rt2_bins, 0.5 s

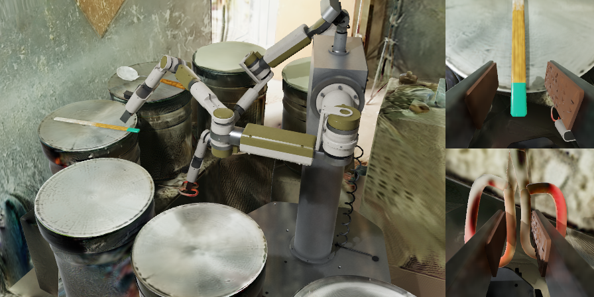R 567 -225 475, 27 -1 -96, -4 -100 0, 24. L 746 -5 968, 57 -11 -81, -18 -98 1, 46. Camera 163 1613 1967, 11 -82 -56, -99 -13 0

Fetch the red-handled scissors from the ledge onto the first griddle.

0 129 128 128 127 129 128 255 125 129 146 128 128 128 116
